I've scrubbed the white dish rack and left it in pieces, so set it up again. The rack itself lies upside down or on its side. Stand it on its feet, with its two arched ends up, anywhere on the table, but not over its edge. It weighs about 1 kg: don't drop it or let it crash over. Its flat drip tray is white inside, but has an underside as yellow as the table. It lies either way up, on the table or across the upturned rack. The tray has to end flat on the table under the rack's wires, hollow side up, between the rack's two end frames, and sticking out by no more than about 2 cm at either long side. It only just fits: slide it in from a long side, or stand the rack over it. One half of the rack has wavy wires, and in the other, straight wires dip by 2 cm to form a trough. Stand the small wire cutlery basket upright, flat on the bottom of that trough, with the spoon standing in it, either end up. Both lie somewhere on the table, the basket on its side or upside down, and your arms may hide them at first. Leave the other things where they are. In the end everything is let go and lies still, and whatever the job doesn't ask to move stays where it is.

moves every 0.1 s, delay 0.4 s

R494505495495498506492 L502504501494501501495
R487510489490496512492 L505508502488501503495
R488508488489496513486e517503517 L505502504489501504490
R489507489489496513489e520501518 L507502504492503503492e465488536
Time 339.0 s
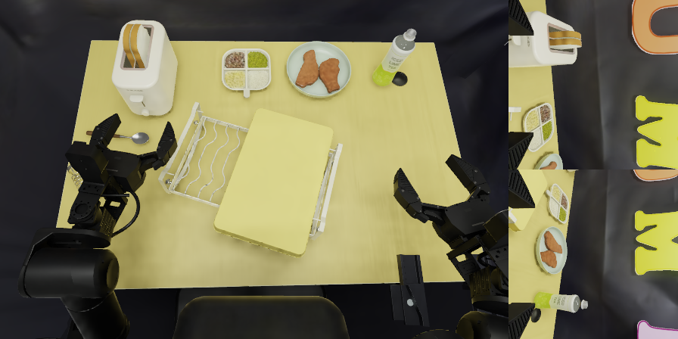C572 R584651308475528593597501526108e578667176 L443654335517528595599500483108e428682210

R498505493493498507493 L503500503493501502494e450482528
R497503494494498507490 L495505502489499503492e442474535
R490508490490496512492e513500514 L496506502485500504494e439466543
R489508490490496514494e517498513 L496507501481500504490e436458547
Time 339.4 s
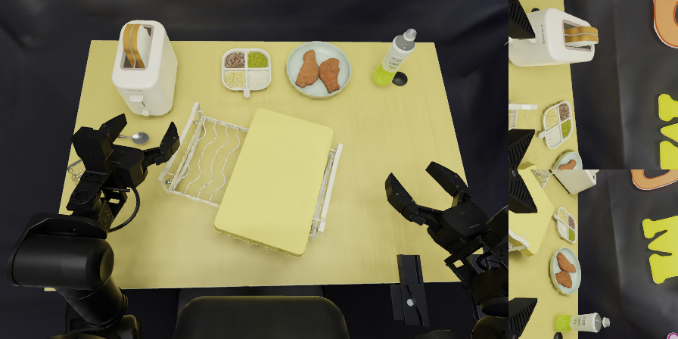C572 R576656303462537585592525530095e581668181 L447657335519542589598500479100e424680222

R490512488488496513500 L494508501479500505493e431448546
R487513487488496514500 L493510500476500505490e430439543
R486512487489495514500e524478479 L491514501475499506493e437435540
R484516484487495515500e526471468 L490518502476499507490e451437536
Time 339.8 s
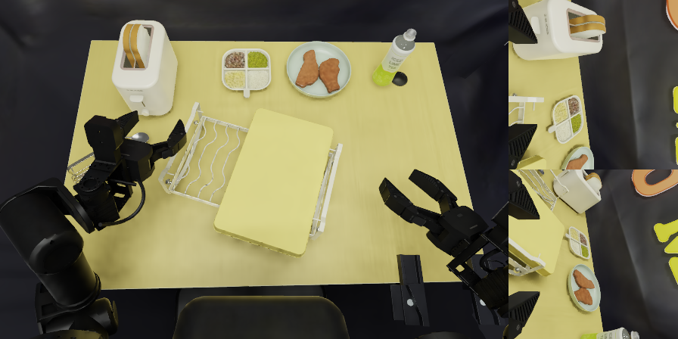C572 R572659299452541578585542531086e587668186 L449660336518551584598501478092e410673231

R482522480485495514500 L493517504480499507492e471449530
R482522480486495514500 L502513503485501505489
R481519481487495514500e517476483 L504510504487502504492
R480519481486495514500e519474483 L504510504486501504490e498467526
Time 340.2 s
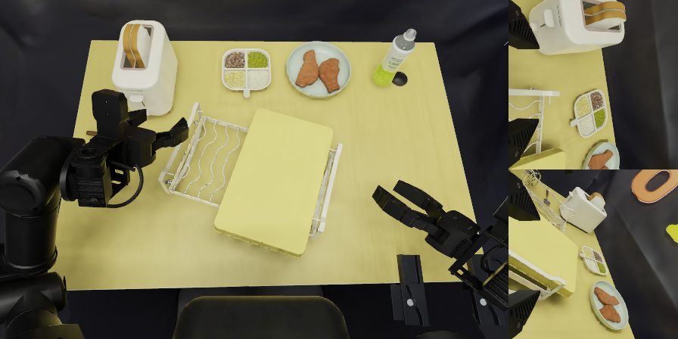C572 R566663294438541567573563528086e594663184 L449664337516572567597500476082e394656244

R478523477485494514500 L503509504486501504493e499465526
R478523478486495515500 L502509503487501505490
R477521478487495515500e509487494 L502510503486501505493
R476521477487495514492e511486496 L505510503486502504490
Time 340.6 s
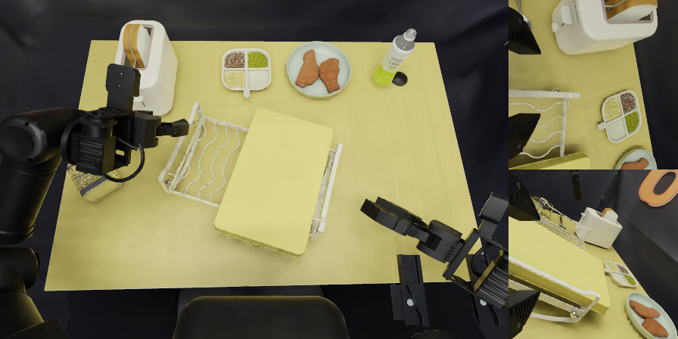C572 R558670286426538555556580519086e600655177 L451669337513586549597500474071e389642255

R477524476486495513492 L503509504487501504493e513470524
R486514486492497509493 L500505503493500503495e505476513
R488512488493497508489 L500505503493500503492
R486512487492497509491e509493503 L501506501491501502493
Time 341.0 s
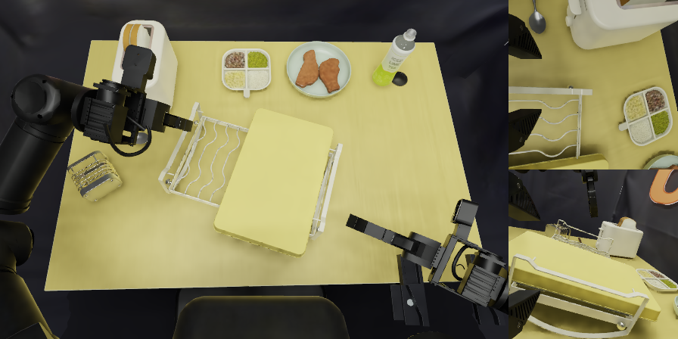C572 R549678278415531543537593507084e604651175 L453672338509595531596500472061e392631265

R484513486492497509493e510492504 L502506502492501502495
R491509490495498504500 L500504502496500502500e505480508
R493508493496498504492 L501503502496500502494e504478507
R493507494496498505492 L498501502496500503494
